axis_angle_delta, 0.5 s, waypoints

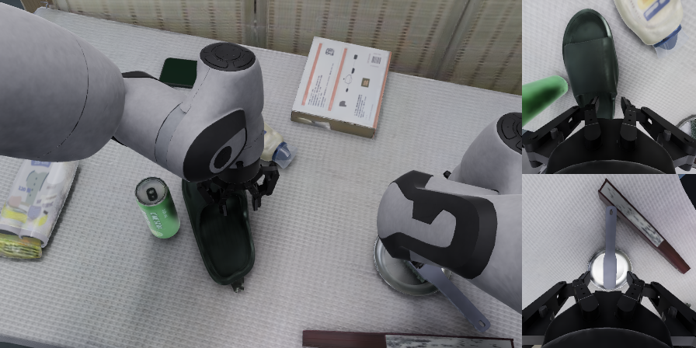R 461 -260 98, 0 0 -100, -77 64 0, 72. L 467 72 66, -14 -5 -99, 44 -90 -2, 45. Camera 106 -64 867, 47 13 -87, 26 -97 0

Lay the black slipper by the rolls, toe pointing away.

right position: 0.0 0.0 0.0; gripper: 7.2
left position: 0.6 -0.5 -3.1; rotation: -0.58 -0.68 0.45 1.3; gripper: 4.5
